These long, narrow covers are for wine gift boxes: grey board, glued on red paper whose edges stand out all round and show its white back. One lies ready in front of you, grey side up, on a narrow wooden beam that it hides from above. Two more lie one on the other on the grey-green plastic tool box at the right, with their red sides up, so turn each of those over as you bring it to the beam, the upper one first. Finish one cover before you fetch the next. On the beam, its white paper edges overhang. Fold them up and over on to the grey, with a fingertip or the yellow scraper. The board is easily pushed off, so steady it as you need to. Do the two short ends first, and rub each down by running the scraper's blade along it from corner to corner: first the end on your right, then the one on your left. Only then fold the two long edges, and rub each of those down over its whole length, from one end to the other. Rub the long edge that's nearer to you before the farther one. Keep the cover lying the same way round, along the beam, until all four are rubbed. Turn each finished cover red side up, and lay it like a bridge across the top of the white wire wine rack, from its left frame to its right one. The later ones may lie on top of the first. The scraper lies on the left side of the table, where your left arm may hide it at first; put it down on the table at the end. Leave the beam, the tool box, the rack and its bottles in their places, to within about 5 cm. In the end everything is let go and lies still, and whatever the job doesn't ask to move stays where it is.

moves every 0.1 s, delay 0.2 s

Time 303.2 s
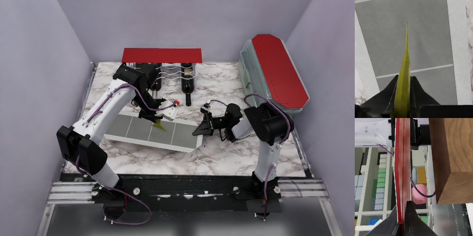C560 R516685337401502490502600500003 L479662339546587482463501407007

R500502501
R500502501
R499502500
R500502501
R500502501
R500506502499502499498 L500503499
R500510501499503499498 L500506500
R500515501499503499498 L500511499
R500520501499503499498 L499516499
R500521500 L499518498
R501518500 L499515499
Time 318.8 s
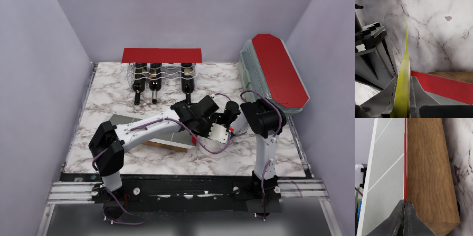C560 R515693354401504510506598521002 L529677333553584510463534414007

L475520445489499508494
L473523444488498509494
R500502499 L472524446489498510494
R500504499 L473520455491498509494
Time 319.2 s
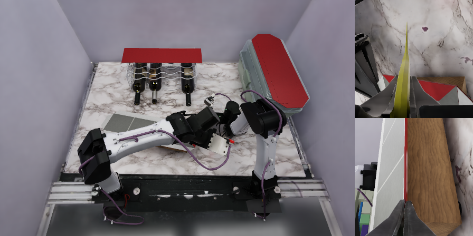C560 R515692354401503510505598521002 L528676321555583509462534414007

R500505499 L475515466493497508494
R500505499 L477515475494497508494
R500505499 L477513482496497507494
R500504499 L481508488498497505494
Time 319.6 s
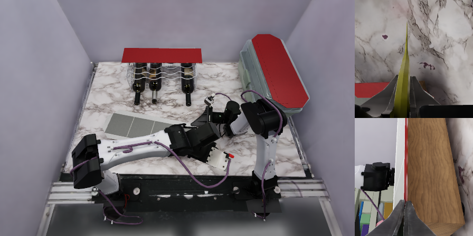C560 R515692354401503510505598521002 L525679309553585504460528413007

R500504499 L485503492500498503494
R500503499 L489489497502498501494
R500502499 L490480501504498500494
R500499499500499500537 L489476502503498500494
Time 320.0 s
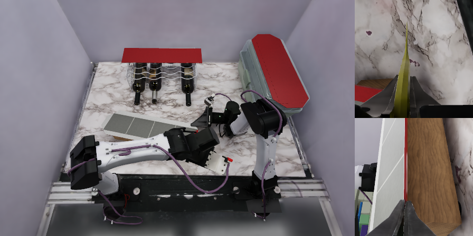C560 R515693354401504511506598521002 L524679307551586504461527412007

R500496498500498501537 L489471503503498499494
R500491498502498502531 L476472506500495499494
R499486500505498503500 L463476510498492500494
R499486500505498503500 L463484509498492501494
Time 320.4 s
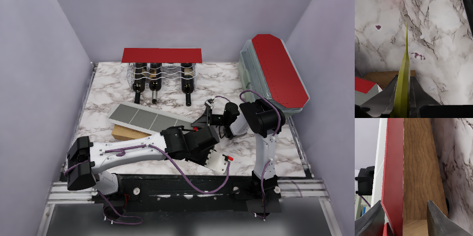C560 R516696354401507512509598516038 L523673308553585507463530412007

R502487500505498503500 L457492512496491501494
R504488501505498503500 L453502510495491502494
R506489501504499502500 L446510511493490504494
R506491501503499502500 L455511506493492504494
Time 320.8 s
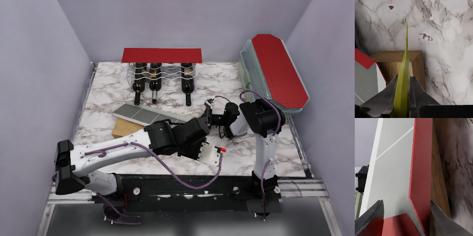C560 R516695353401505511507598517038 L514665312556582512472532409007

R511493501 L457510504493493503494
R517493502 L457511504492493502494
R523494502 L449513507492491502494
R519495502 L458511504493494502494
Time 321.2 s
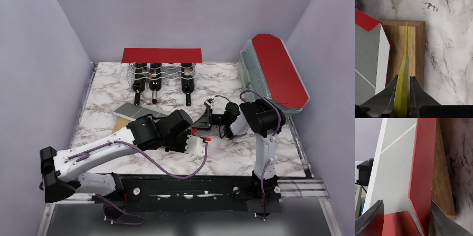C560 R517695352400504509506598518038 L502665317554583515483529406007

R518492500 L459510502493495501494
R518490499503500500500 L459511502492496501494
R521489499503500500500 L452514505491494502494
R518488501504501500500 L461513501493497502494
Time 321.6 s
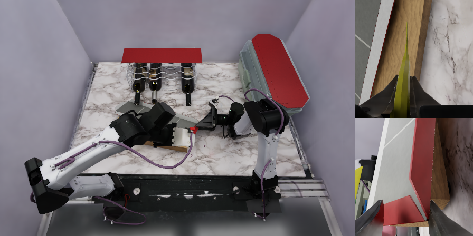C560 R522695352400504509506598517038 L490665322554582519495526404007

R514482500503501500492 L463512498493498501494
R511476498502500500492 L462513497492499501494
R510469497501500499494 L455513501491496501494
R509474499 L463512498492498501494
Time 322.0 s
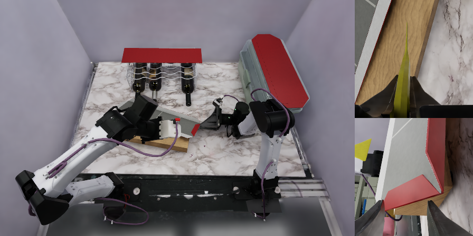C560 R527692352401504510505598519031 L478665327552582523505523403007

R506478498498502497494 L465512496491499500494
R502484496495503495494 L465512496491499499494
R500483495493504493495 L459511499491497498494
R500486497495504493500 L469509497492499498494
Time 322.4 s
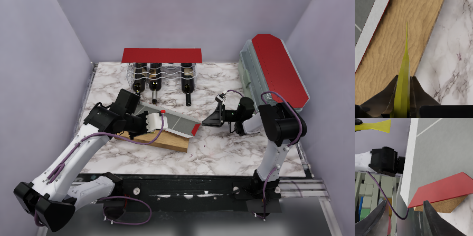C560 R528683351401504509506597521026 L465666331550583525515520403007

R498494498493506491500 L472508497492500497494
R495502499491507488500 L472507499492500496494
R492503499490508485500 L465505504492497495494
R493500500493507487500 L473503502494498496494
